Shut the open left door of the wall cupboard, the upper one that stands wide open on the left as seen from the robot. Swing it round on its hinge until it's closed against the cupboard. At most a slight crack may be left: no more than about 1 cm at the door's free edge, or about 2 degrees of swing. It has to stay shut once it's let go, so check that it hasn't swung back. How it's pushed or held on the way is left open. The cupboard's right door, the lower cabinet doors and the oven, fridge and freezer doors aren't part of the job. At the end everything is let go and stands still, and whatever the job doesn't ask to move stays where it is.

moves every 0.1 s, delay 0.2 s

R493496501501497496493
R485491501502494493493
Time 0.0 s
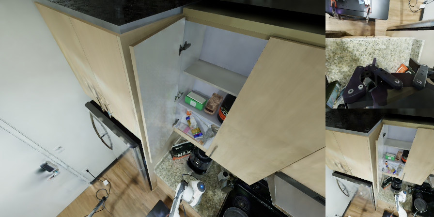C548 R553867325480596519427473563088e499808211

R474484502503488487483
R467479502505485482490
R463476502506483479480
R462475501507482478489
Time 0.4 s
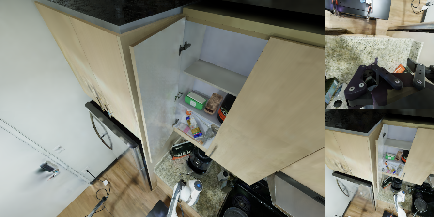C548 R546864327486597519420478556070e497810208

R463476500507482478480
R465477500507481478489
R466478501507481479479
R466478503506481479489
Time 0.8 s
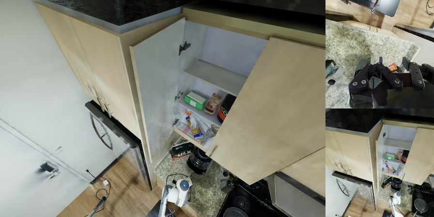C548 R533856328502597524408493539049e492814201

R466477504506481479479
R466476505506481478488
R466475505506481478479
R466474506507481478487
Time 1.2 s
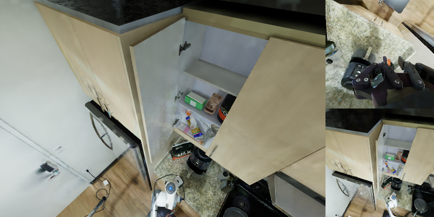C548 R521849329516594531403510521028e489818194

R466472507507481479478
R465471507506481479487
R465470508506482479484
R464470509506482478491
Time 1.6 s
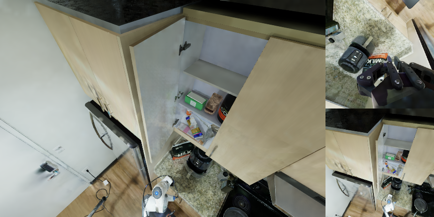C548 R509843331528587540404529504009e488822189

R464469510506481478495
R463469511505481478500
R463469511505481479500
R463468512505481479500
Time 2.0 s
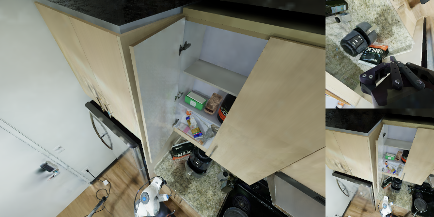C548 R497835333537577551413549490000e487824186

R462468513505481479500
R462468513505481479500
R461468514505481479500
R461468515505481479500
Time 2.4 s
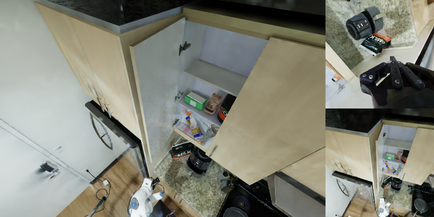C548 R485827336542566562428566478000e487825185

R461468516505481479500
R461468518505481479500
R461468521504481479500
R461468523504481479500
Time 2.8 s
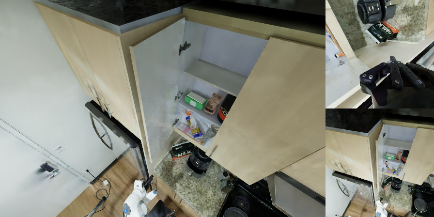C548 R474819339542553574449581471000e487826185

R464468528504481480500
R466468532504481480500
R476475529502485484500
R485482525501489489500
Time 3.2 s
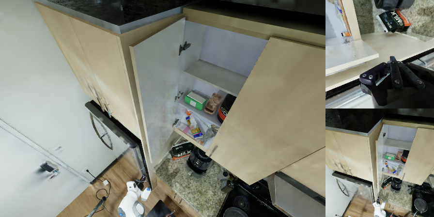C548 R464810344537540584472591469000e487824187

R491487521500492492500
R494488518501494493500
R497487517501494494500
R498487515501495495500
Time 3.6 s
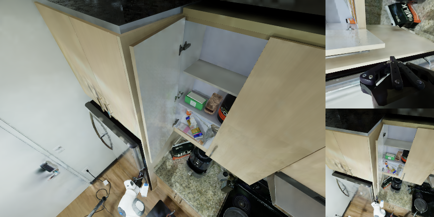C548 R461807349533537587483593467000e488821190

R500488512501497496500
R500490510501498497500
R500491508
R500491508
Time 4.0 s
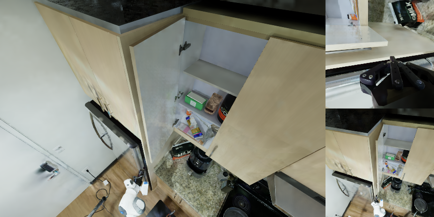C548 R460806351532535588487593467000e488820191

R500491508
R500492507
R500495505
R500498503
